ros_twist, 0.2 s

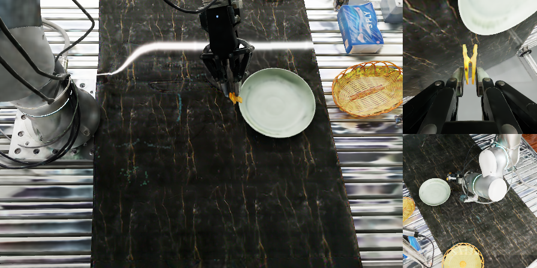R 405 -14 114, 10 -77 -64, 89 -22 40, 13. Camera 275 -376 842, 6 34 -94, 99 -12 2

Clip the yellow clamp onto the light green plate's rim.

twist: {linear: {x: -0.018, y: 0.068, z: -0.042}, angular: {x: -0.59, y: -0.28, z: -0.12}}
gripper: {position: 0.000}
